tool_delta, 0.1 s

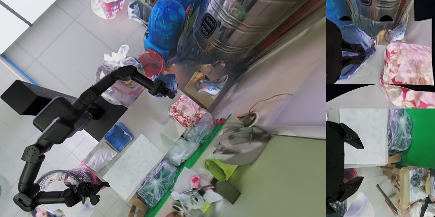R -499 1293 -588, 33 86 -39, -67 -8 -74, 107. L 71 1358 310, 34 92 18, -53 34 -78, 10. Camera 1438, 1 99 11, 100 -1 0

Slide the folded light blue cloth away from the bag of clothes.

R500500500500500500500 L496549478495505514490
